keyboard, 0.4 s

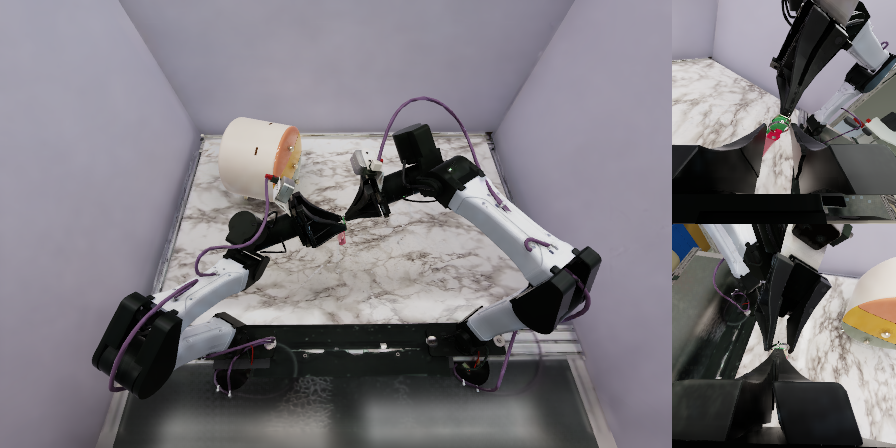R 30 557 341, -92 33 -22, -22 2 97, 2. L 2 583 338, 93 -20 31, 18 -49 -85, 37. Camera 852, 0 87 49, 100 0 0

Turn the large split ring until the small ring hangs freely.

R> x2 L> f1 x7
